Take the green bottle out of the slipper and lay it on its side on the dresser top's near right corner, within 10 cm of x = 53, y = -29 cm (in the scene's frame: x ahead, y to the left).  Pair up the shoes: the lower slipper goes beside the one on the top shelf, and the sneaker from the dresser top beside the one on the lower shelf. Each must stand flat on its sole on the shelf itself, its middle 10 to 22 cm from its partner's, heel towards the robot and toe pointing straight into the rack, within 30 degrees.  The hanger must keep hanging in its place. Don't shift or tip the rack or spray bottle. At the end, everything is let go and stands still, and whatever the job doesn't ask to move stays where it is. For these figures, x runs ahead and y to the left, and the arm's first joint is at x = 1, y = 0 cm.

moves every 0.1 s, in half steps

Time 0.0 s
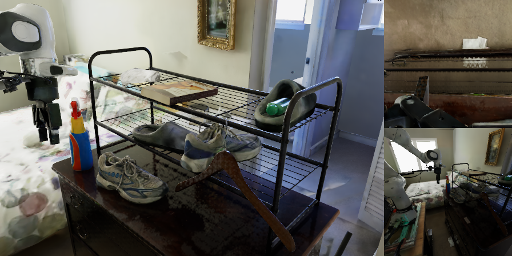C522 R406590434506596473433524570089e359482348

R515490497503500499460
R531482493503498499460
R569460484508496497460
R602440477512494495460
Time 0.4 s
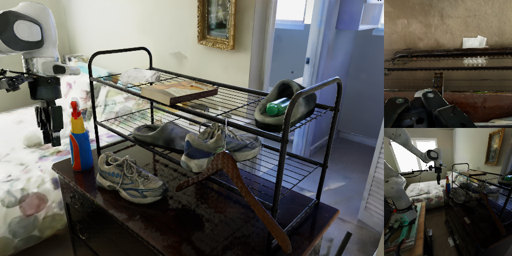C522 R410588433506597475433522571060e358482348

R637418470517492493468
R655404466520490492478
R664400466520488492489
R667402465518488491500
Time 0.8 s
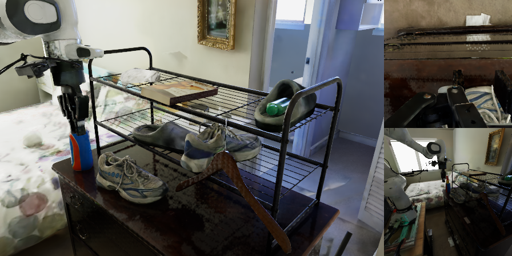C522 R431576429508598484432517571034e358483344

R668408468518488491500
R669412471518488491500
R671418474516488490500
R677422477515488492500
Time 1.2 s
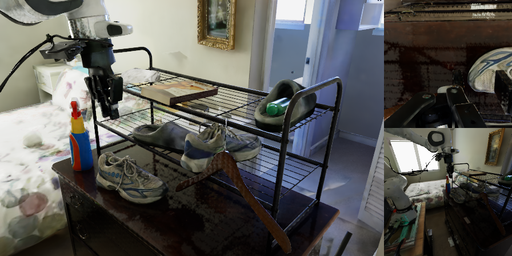C522 R454564423513599496430512570034e360483344

R682428480515488492500
R686432482514488494500
R688436486514488494500
R688438490516488495500
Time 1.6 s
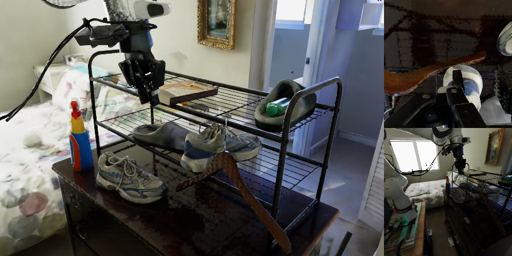C522 R480554418517598504428510568034e369482348

R690440495518488496500
R692442496518488496500
R695444498519488494500
R699446500519488494500
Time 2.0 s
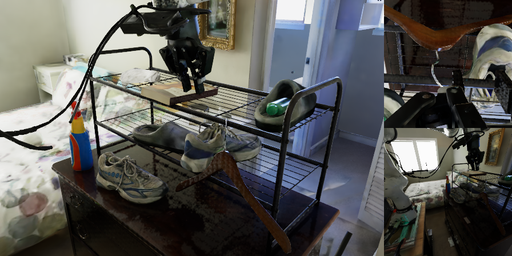C522 R505546415520597514425505566034e383483354

R699450500519488494500
R696454501518488496500
R675462501515488497500
R656466503513488498500
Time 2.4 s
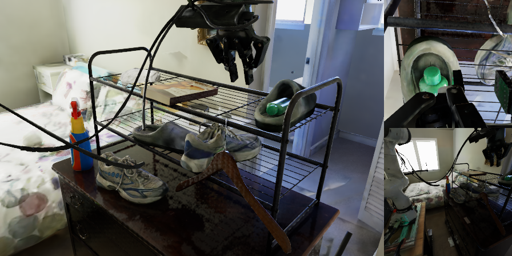C522 R530540413522594524424501565034e400488362

R622472505508488497500
R593474508505490498500
R559478508503492499500
R534482509502492501500
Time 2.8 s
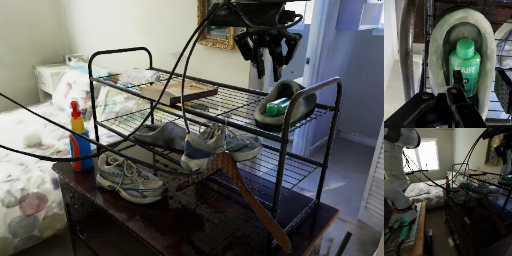C522 R543539413523593527422500563034e412494366

R517484507502494501500
R509486505502494501500
R506488501
R504488500
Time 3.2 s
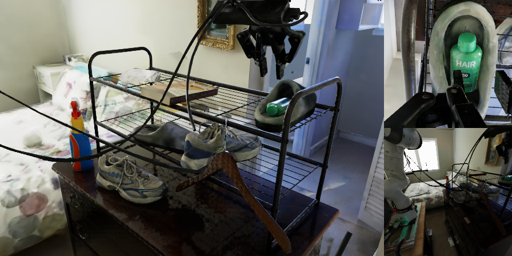C522 R544538414522593528422500562034e414495366

R504492500
R504496500
hold
hold
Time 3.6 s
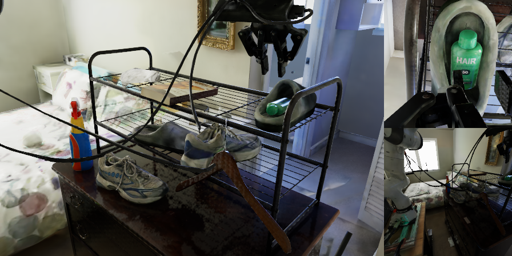C522 R544537414522593529421500561034e415496366

hold
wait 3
R497516501494502499500
R496532503488502498500
R495564506474504493500
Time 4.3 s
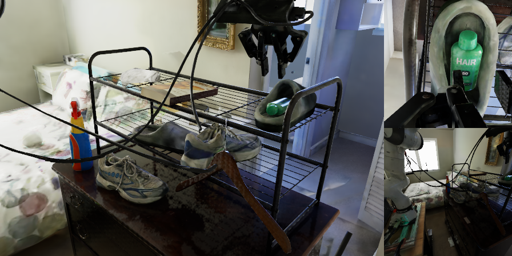C522 R544539414521594527420501560034e416497367

R495592506463508489500
R498596508464510488500
R497588510469510490500
R501568503480508492500
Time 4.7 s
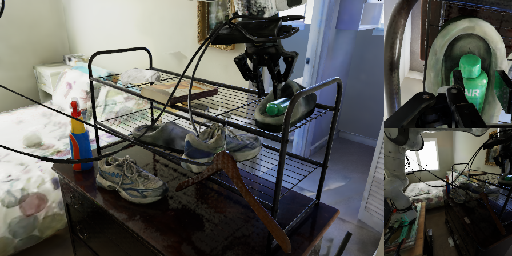C522 R544552417524596512421512560034e415497371

R505554496489508492500
R508542493493506492500
R508538493495506493500
R505526496495506493500
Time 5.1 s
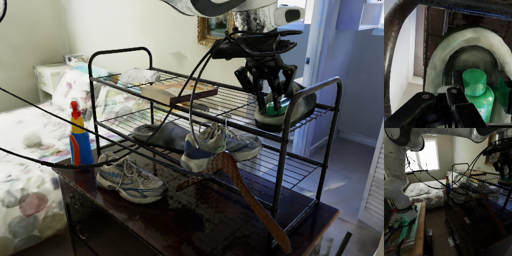C522 R545558416524597509422514560034e415498372

R504516497497506494500
R501510498497504494500
R498508499496504495500
R498508499496504495467
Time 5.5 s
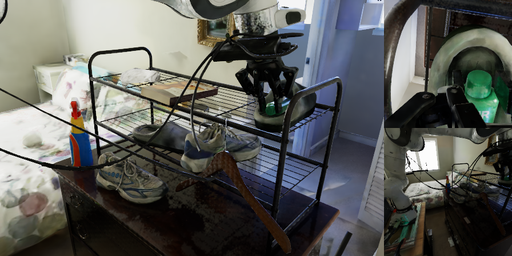C522 R546559416525596509422515561032e415498372

R498508499496504495467
R497508501496504495470
R495504502497504496478
R492504498498502499478
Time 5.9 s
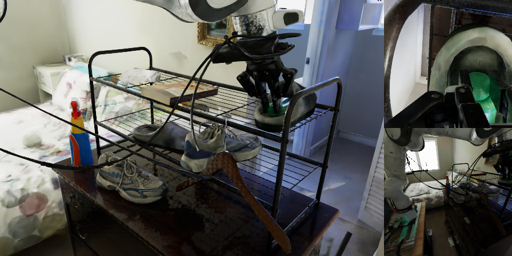C522 R546559417528596507423518562023e415498372

R490504497500500500478
R487492491495502506490
R484482487489502512490
R475462475485504515490
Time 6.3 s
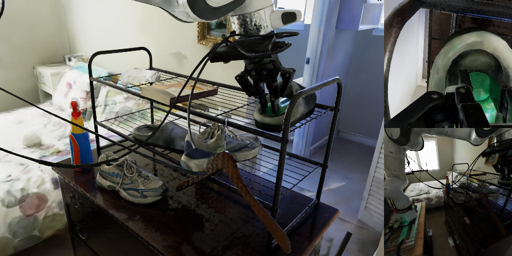C522 R545559416526596504424518562023e414497372

R472444467483504516490
R472430458486504513490
R471418456489502508490
R476424460493502505490
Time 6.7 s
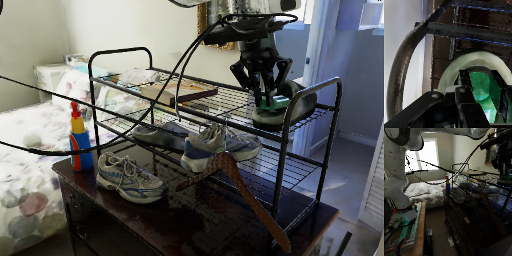C522 R540552410520598497424517562023e414496371

R478434468
R487454482
R494468490
R499480497
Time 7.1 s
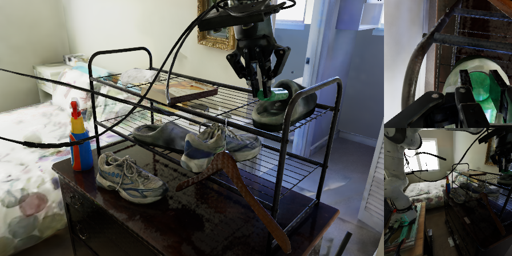C522 R538547407520598496424518563023e412495370

R501484498
R501484498
R501484498
R503484499
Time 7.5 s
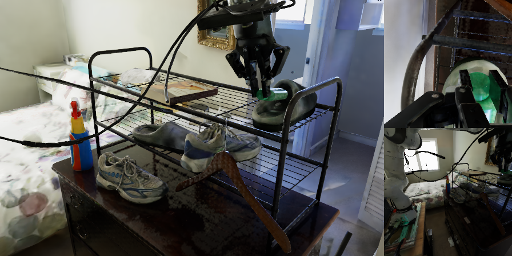C522 R537546407519598496424517563023e412495370

R504486500
R506492501
R508498502
R508504502
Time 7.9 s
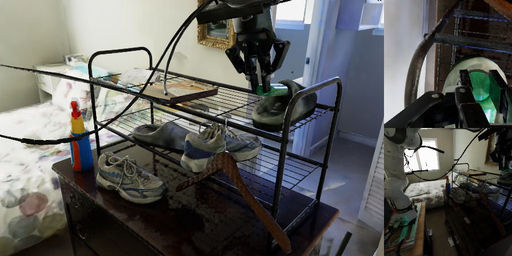C522 R537544407519598496424517563023e412495370

R506506501
R504506500
hold
hold
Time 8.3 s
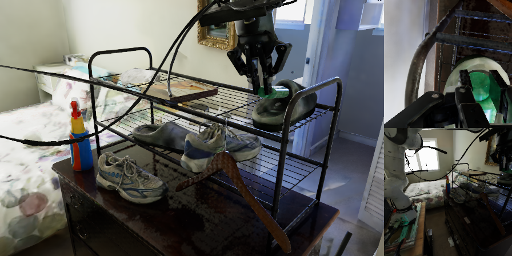C522 R538545407519598495424518562023e413496370

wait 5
R485500485502498501490
R470500471503496499490
R440500442505494498490
R412500418508492497490
